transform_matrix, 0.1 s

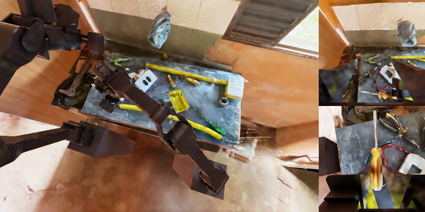R 231 228 53, 9 43 -90, 98 -17 1, 22. L 350 303 273, 76 1 -65, 0 -100 -1, 86. Camera 37 -59 645, 32 10 -94, 28 -96 0
right matrix: 0.151 0.985 0.087 0.231 0.887 -0.174 0.428 0.228 0.437 0.013 -0.900 0.053; gripper: 0.022
left matrix: 0.655 0.001 0.756 0.350 -0.008 -1.000 0.009 0.303 0.756 -0.012 -0.655 0.273; gripper: 0.086

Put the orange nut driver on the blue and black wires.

right matrix: 0.157 0.985 0.071 0.230 0.900 -0.172 0.400 0.229 0.406 0.001 -0.914 0.029; gripper: 0.000
left matrix: 0.654 0.002 0.756 0.350 -0.007 -1.000 0.008 0.303 0.756 -0.011 -0.654 0.273
